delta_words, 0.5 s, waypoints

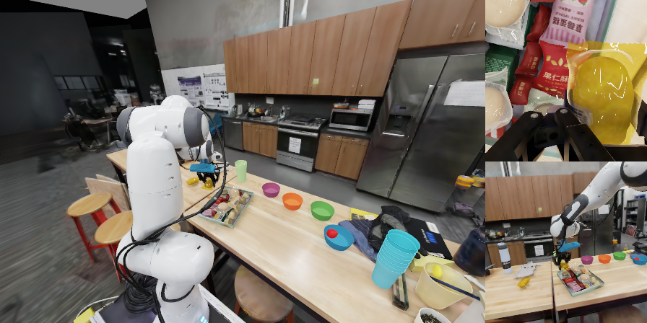R -227 569 843, -1 100 -4, -98 0 20, 50. Camera 701, -2 44 90, 100 5 0

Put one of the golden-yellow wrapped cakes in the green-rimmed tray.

R right 32 down 48 near 63 tipaway 2 cw 13 tipright 1 close 40
